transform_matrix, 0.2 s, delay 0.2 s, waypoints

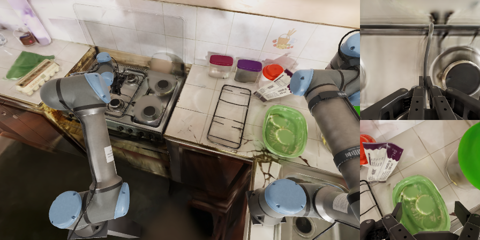R 379 -622 316, 23 -27 -94, -76 -65 0, 87. L 782 376 -66, 0 -1 -100, -94 34 0, 7. Camera -139 -22 956, 55 -1 -83, -5 -100 -2
right matrix: 0.614 -0.756 0.226 0.379 -0.708 -0.654 -0.267 -0.622 0.350 0.004 -0.937 0.316; gripper: 0.087
left matrix: -0.339 -0.941 0.001 0.782 -0.941 0.339 -0.006 0.376 0.006 -0.003 -1.000 -0.066; gripper: 0.007

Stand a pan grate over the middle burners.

right matrix: 0.612 -0.758 0.226 0.379 -0.710 -0.652 -0.265 -0.622 0.348 0.002 -0.937 0.316; gripper: 0.088
left matrix: -0.338 -0.941 0.000 0.781 -0.941 0.338 -0.006 0.376 0.005 -0.002 -1.000 -0.065; gripper: 0.022
